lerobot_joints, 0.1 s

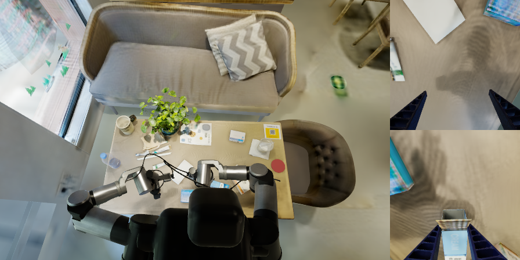R joints -68 -26 81 -96 -60 86 -77, 263 -51 46, -2 -8 -100, 97 -25 1, 38. L joints -29 80 -54 -130 59 62 99, 230 250 92, 5 -16 -99, -95 -33 0, 95. Camera 69 32 1355, 38 1 -92, 3 -100 0
{"right_j1.pos": -67.8, "right_j2.pos": -25.6, "right_j3.pos": 81.0, "right_j4.pos": -96.3, "right_j5.pos": -59.8, "right_j6.pos": 86.3, "right_j7.pos": -77.0, "right_grip.pos": 37, "left_j1.pos": -29.1, "left_j2.pos": 80.2, "left_j3.pos": -54.1, "left_j4.pos": -130.2, "left_j5.pos": 59.0, "left_j6.pos": 61.8, "left_j7.pos": 99.1, "left_grip.pos": 92}

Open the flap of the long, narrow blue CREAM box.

{"right_j1.pos": -63.5, "right_j2.pos": -34.6, "right_j3.pos": 79.9, "right_j4.pos": -106.5, "right_j5.pos": -55.4, "right_j6.pos": 78.1, "right_j7.pos": -77.0, "right_grip.pos": 34, "left_j1.pos": -29.1, "left_j2.pos": 80.2, "left_j3.pos": -54.1, "left_j4.pos": -130.2, "left_j5.pos": 59.0, "left_j6.pos": 61.8, "left_j7.pos": 99.1, "left_grip.pos": 91}
